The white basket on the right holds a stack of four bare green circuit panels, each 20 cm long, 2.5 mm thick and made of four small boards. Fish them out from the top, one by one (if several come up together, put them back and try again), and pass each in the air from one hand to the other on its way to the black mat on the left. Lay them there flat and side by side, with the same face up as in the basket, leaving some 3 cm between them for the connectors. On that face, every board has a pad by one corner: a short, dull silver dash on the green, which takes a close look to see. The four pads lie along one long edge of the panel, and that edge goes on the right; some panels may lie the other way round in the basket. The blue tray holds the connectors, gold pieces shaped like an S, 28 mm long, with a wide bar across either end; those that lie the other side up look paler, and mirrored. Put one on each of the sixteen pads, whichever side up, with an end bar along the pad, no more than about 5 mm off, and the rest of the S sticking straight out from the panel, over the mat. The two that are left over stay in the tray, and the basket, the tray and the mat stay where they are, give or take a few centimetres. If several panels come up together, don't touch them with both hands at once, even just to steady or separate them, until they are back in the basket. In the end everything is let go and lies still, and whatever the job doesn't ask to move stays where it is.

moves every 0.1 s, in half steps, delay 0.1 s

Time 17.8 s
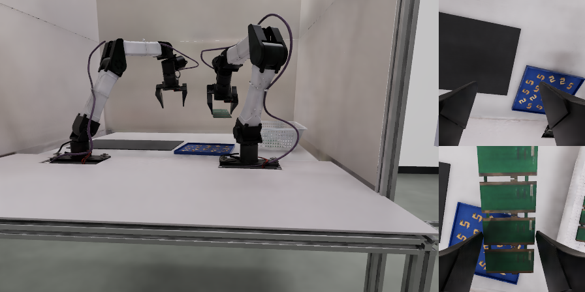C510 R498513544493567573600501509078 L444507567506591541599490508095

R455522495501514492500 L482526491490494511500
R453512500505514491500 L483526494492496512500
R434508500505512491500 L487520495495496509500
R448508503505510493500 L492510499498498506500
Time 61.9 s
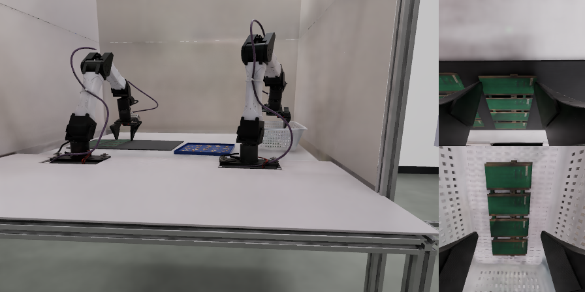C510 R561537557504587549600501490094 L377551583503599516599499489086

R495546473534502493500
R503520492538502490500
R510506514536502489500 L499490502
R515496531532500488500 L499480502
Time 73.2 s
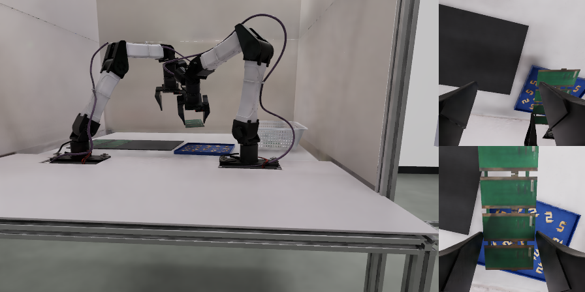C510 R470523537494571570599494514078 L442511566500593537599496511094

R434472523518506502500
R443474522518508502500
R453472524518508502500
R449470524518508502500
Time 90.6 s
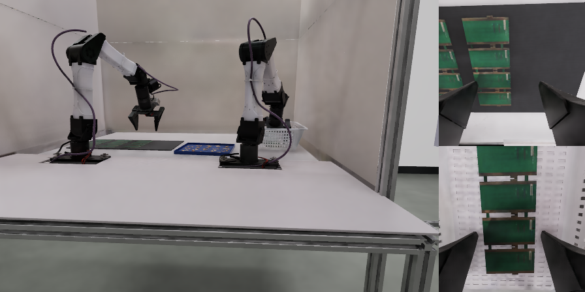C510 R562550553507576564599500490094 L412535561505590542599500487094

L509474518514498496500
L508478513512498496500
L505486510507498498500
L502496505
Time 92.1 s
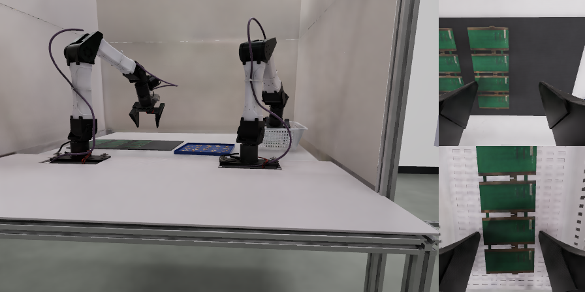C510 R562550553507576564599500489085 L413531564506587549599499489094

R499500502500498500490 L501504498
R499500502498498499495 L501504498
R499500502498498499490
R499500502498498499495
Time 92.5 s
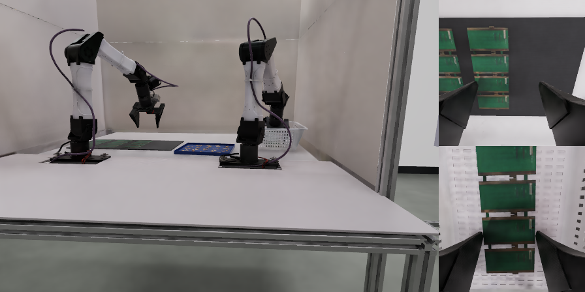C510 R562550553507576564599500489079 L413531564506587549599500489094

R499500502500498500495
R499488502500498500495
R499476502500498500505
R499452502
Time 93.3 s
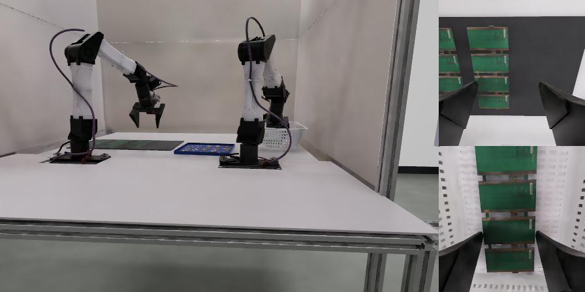C510 R560545551504580560599504489079 L413531564506587548599500489094

R514456515511500493500
R513466517512500491500
R514466522512500489500
R515466524514500490500
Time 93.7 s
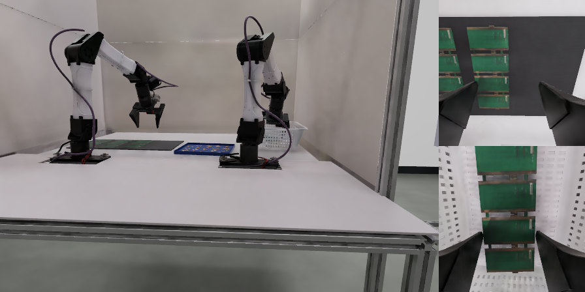C510 R560542550503581559599504489079 L413531564506587548599500489094

R516464527515500488500
R517466525515500488500
R515470524514500490500
R513480517509500493500
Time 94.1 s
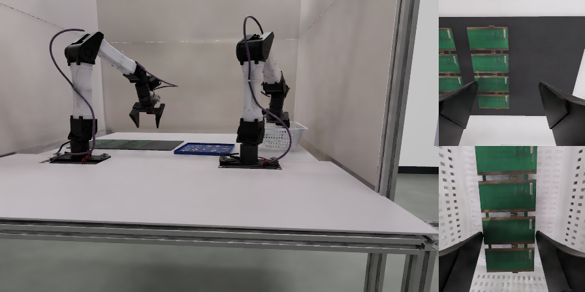C510 R561540551504579561599503489079 L413531564506587548599500489094

R509492510506500496500
R505500504
R503504499
R501506498
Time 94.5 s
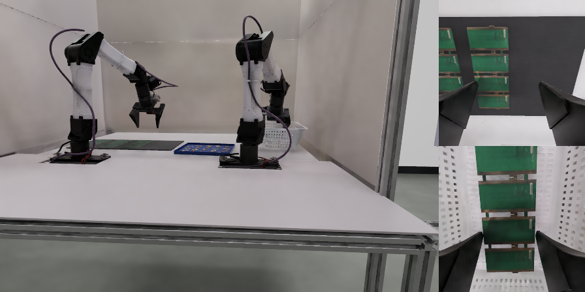C510 R562537553506576565599501489079 L413531564506587548599500489094

R499506496
R498506495
R498506495
R498506495
R499506496
R498506495
R498506495
R497506497
R498506495
R498506495
R499506496
R497506497
R495490496 L511492500498498499500
R492474497 L523484502496496499500
R487434495500498500500 L550462503492490497500
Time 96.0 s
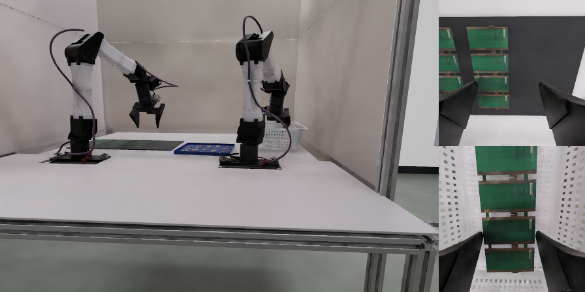C510 R562538553506576564599501490079 L414531564506587548599500489094

R484392498 L571448504489484496500
R467368503508496496500 L582438501486476497500
R449372499508496496500 L582438495483472500500
R422420485502496501500 L563450488480470503500
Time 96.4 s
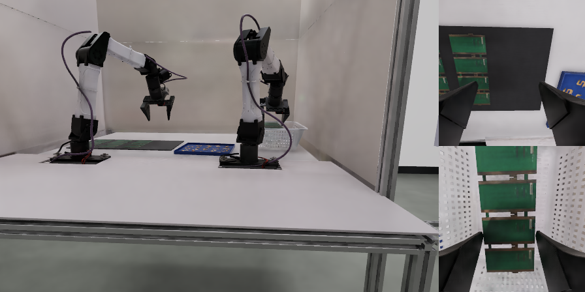C510 R559525554506575566600499492079 L428521567509588547600494492094

R409462476499498504500 L548460485479470505500
R415484476 L528470480480472508500
R416494474499504504500 L513480481484478509500
R418502475499506504500 L502486482486482510500
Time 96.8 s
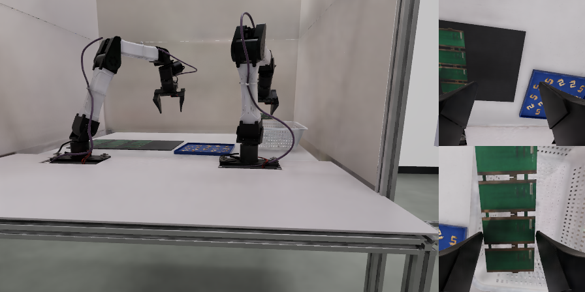C510 R546516552502573568600498499079 L441513568507591542600491503094

R419502478501506504500 L497492484488486511500
R418500480503508503500 L489498488492488510500
R419498482503510503500 L487502489495492509500
R423498483503510503500 L482506490497494509500
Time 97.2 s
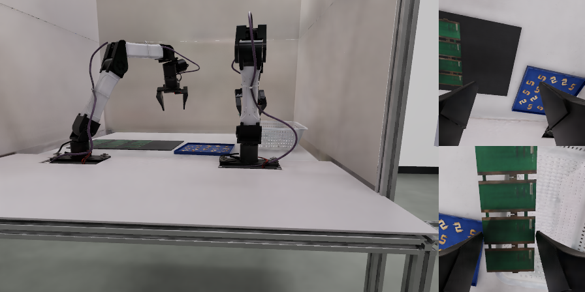C510 R531517549500573568600498503079 L444510567504592538599492509094

R422498485504510501500 L482504496497496508500
R425500484504510501500 L485504499500496506500
R427500485504512501500 L487504500500496506500
R428498487506512502500 L489502500501498504500
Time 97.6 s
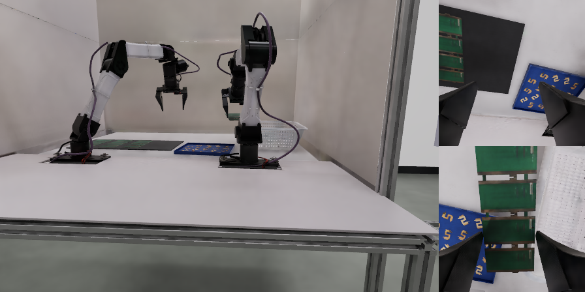C510 R516517546497572569600498507079 L443511566503593536599493510094

R430498488506514500500 L491502501
R430498488506514500500 L494502500
R427500489504512499500 L496502501
R429502492504514499500 L496502501
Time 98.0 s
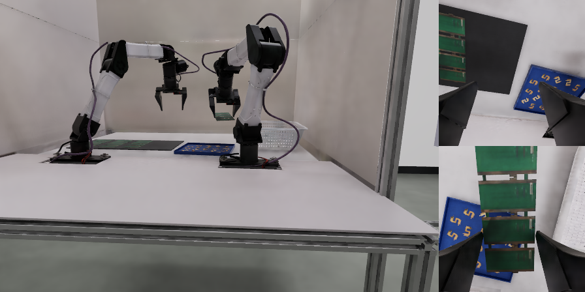C510 R502516544495571571600498509079 L442511566501593537599495511094

R430500494504514499500
R428494500506514500500
R426484506510514501500
R425484509512514502500
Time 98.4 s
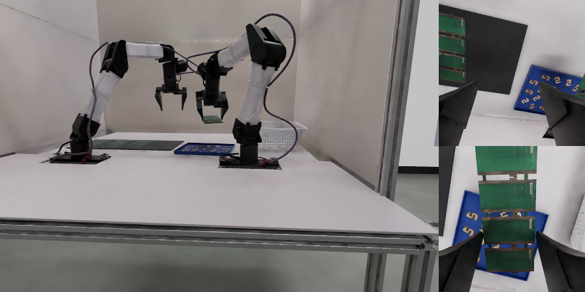C510 R488519540495572570599496512079 L442511566501593537599495511094

R422490511510512501500
R421492514512512502500
R419492518511512504500
R417490519511512504500
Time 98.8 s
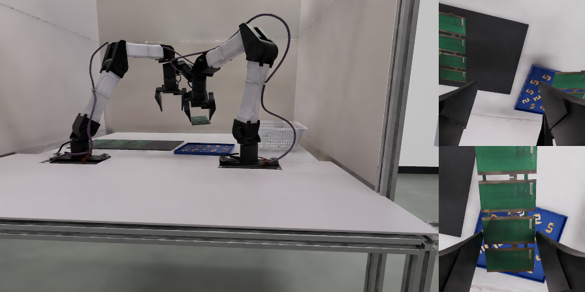C510 R475521539495571570599494513079 L442511566500593536599496511094

R412490520513512505500
R412488520515510505500
R419490518513510505500
R429488520513510505500
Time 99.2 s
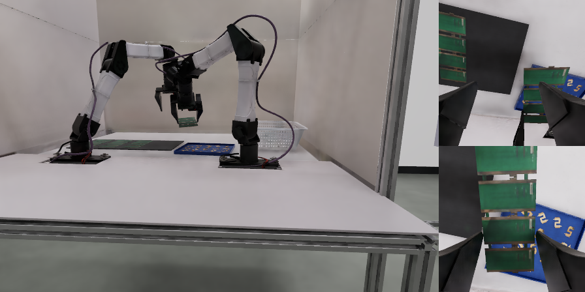C510 R462523539495570571599493514079 L442511566500593536599496511094

R440486521513510507500
R451486519511510504500
R460486516511510504500
R469486517511510504500
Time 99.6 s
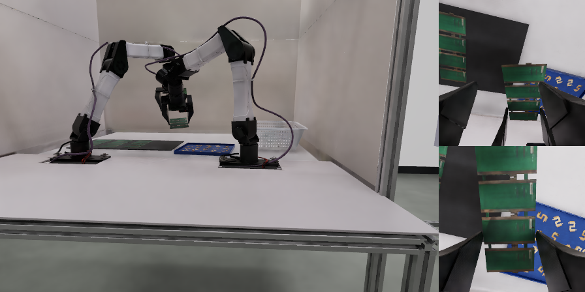C510 R452524540494569572599493515079 L442511566500593536599496511094

R478486515509510503500
R480488514509508503500
R478486515509508503500
R476488513508508503500
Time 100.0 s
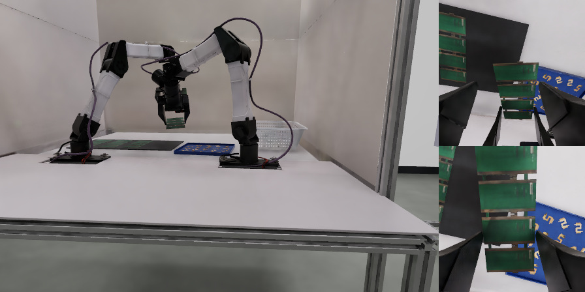C510 R449524540494568573599494514079 L442511566500593536599496510094

R474488514508508503500
R480488514508508503500
R490488511508508501500
R496488511508508501500
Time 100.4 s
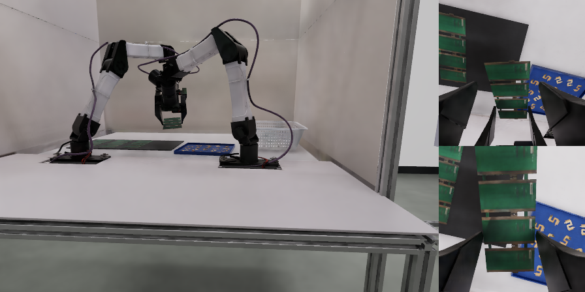C510 R446524540493567574599494514079 L442511566500593537599496510094

R498488512508508501500
R498488512508508501500
R498488512506508500500
R499488510506506502500
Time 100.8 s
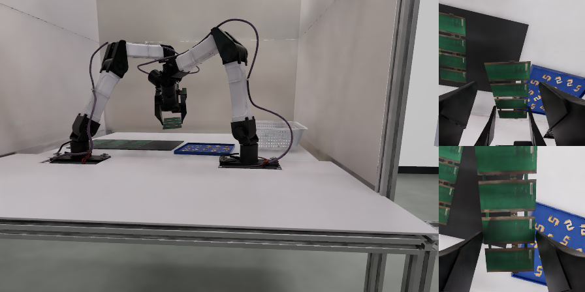C510 R446524541494567574599494514079 L442511566500593537599495510094

R500492506504504501500
R504498501
hold
hold
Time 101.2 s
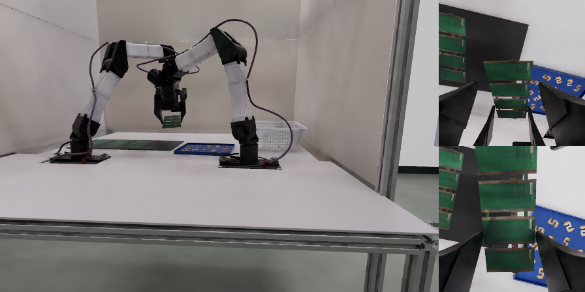C510 R445522542495565576599494511079 L442511566500593537599495510094

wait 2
L500502500
L499504502499498497500
L499510504
L499516508498496493500
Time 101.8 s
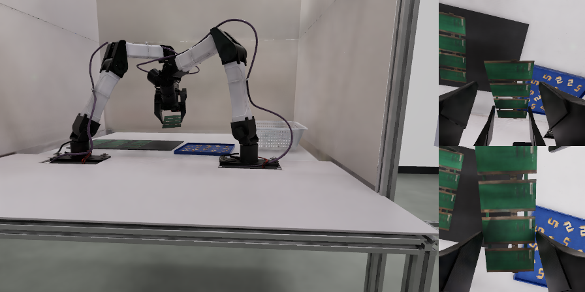C510 R445522542495565576599494511079 L442512566500593536599496510094

L499522510498496493500
L498522512500496494500
L502514513502496494500
L504512512502498494500
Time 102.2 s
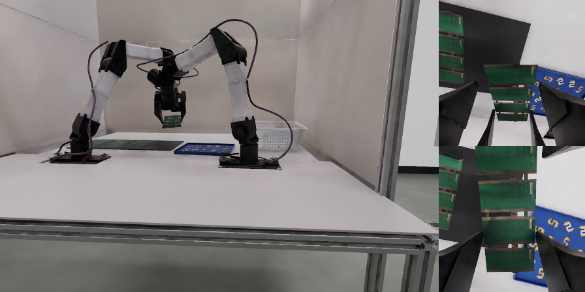C510 R445522542495565576599494511079 L441516566501594534599495511094

L504510512
L502514511
L500510511
L500510511
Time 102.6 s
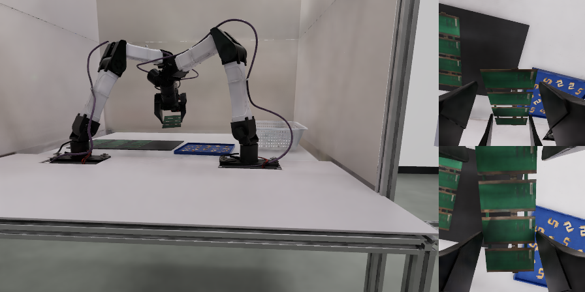C510 R445522542495565576599494511079 L442518567502594535599493511094

L500508511
L499508508
L497504508
L498500506
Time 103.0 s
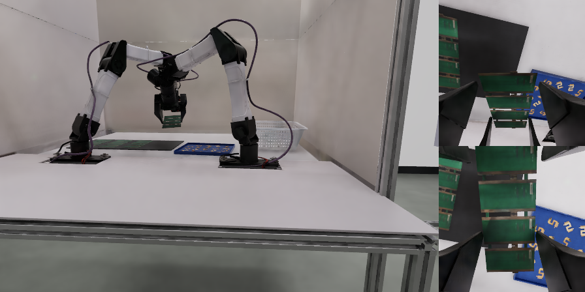C510 R445522542495565576599494511079 L442519567503594535599493511094

L496500505
L496500505
L496500505
L496498505
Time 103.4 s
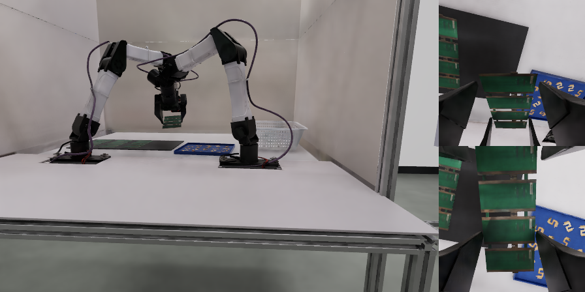C510 R446523542496565576599494511079 L442519567503594535599492512094

hold
hold
hold
hold
L503498499500500500460
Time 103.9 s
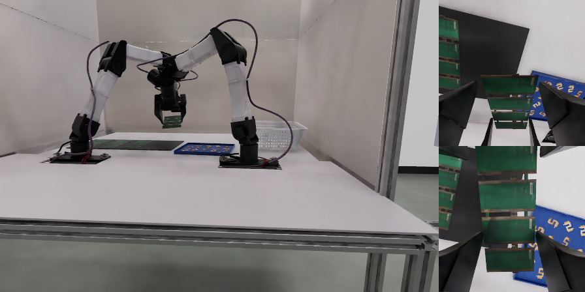C510 R445523542495565576599494511079 L442519568503594535599492512094

L503498499500500500460
L502498501500500500460
L500498500500500500460
L500498500500500500460
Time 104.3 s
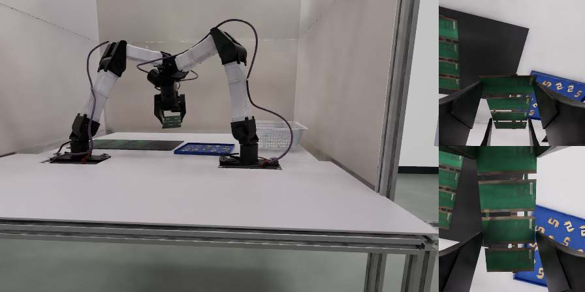C510 R445523542495565576599494511079 L442519568503594535599492512079

L500498500500500500460
hold
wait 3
R502498501500502500516
R500498500500502500516
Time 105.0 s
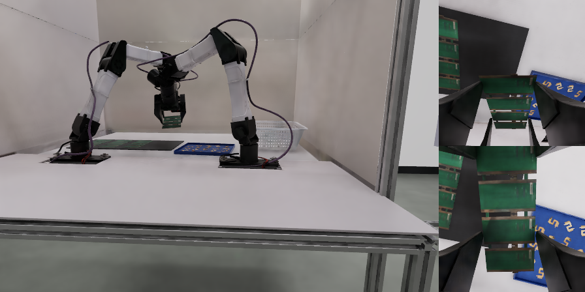C510 R445523542495565576599494511079 L442519568503594535599492512079

R500498500500502500514
R497498501
R497496503
R497496503
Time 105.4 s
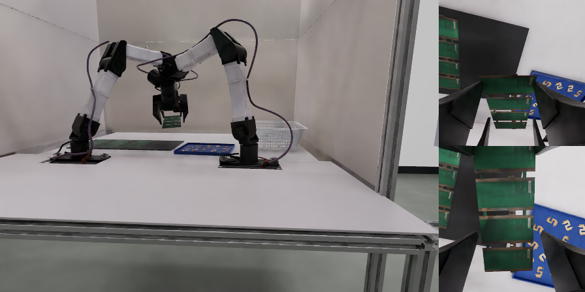C510 R446523541496566575599493511094 L442519568503594535599492512079

R497496503
R499486491
R501476479502498501500
R521466465496490499495 L489508507
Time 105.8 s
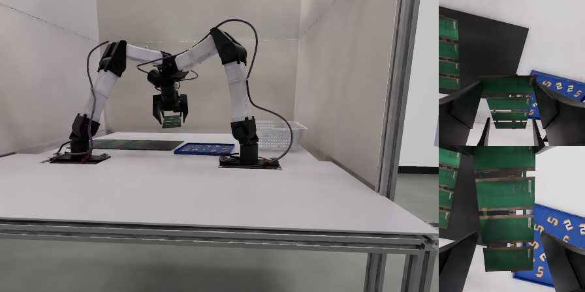C510 R446523541496566575599494511094 L442519568503594535599492512079

R541458457494484498495 L476514513
R568472463487474495490 L462534523497504501490
R587498463478462490490 L451552529492510504490
R573522475477464486490 L462550525492510504490
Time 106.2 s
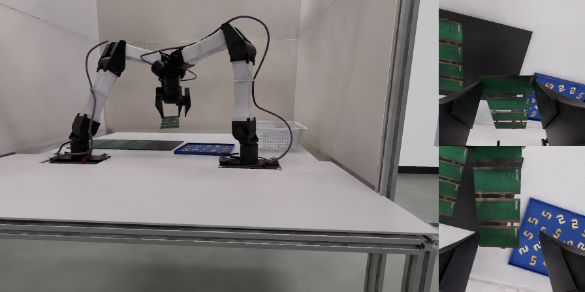C510 R451515535489566574598497517086 L439521570503594535599492512079

R571532479476460485490 L477564524488520504490
R566534475473454486490 L491584520481528506490
R556534473477458488490 L497590514478528507490
R561528471476456489490 L495610515476528508490
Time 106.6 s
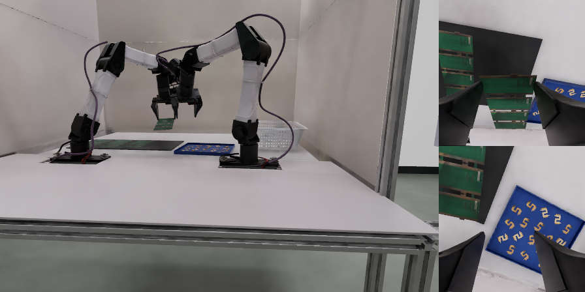C510 R464516533483573566595495530071 L434525574504595532600494506078

R558532461475452491490 L495608520476526507490
R554538462476456489490 L499588521482524504490
R556540461478458490490 L500580519486518504490
R543536462479460493490 L500572513489514502490
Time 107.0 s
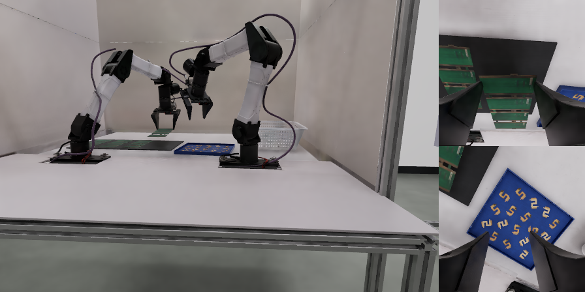C510 R474518530476579556590496544058 L432537576503598521600498495079

R541536463480462495490 L499562508491510501490
R535532468480468495490 L500558506494508500490
R525528473484470497490 L499558504493506502490
R518526474486474497492 L496560499491504501490
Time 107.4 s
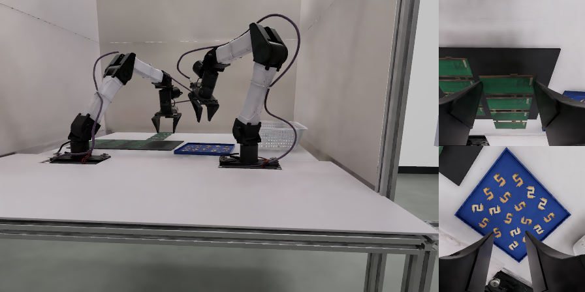C510 R481521526472583548584497555044 L432540578504598521600498490079

R514526477488478498500 L496564494490504503490
R514524479488480498500 L493566489488502504490
R513522481488482498500 L493566489488502504490
R512520483490482499500 L493562489488500504490
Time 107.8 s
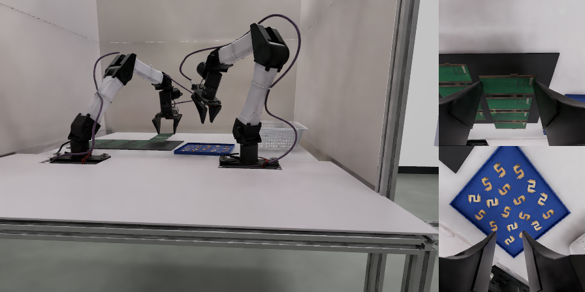C510 R484522524470585544580497560038 L432542579505598521599497489079

R507520486490486499500 L494562487488500504490
R502518488492488499500 L492562487488500504490
R499516491493490502500 L492560487488500504490
R498516493493492502500 L490558486488500504490
